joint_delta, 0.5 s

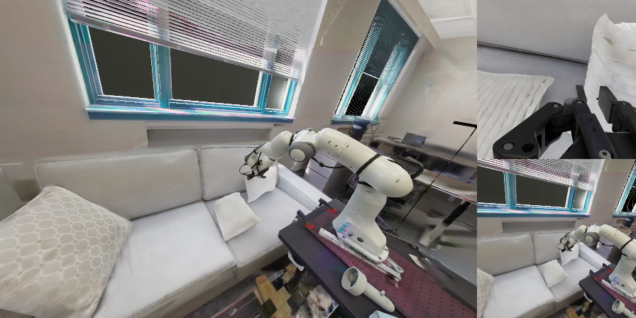R joints 28 72 -21 -81 101 174 102, 732 53 219, 53 2 -85, 7 -100 2, 17. Camera -106 819 946, 73 -53 -44, -53 -84 14

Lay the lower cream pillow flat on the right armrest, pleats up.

R551474520449421483531517
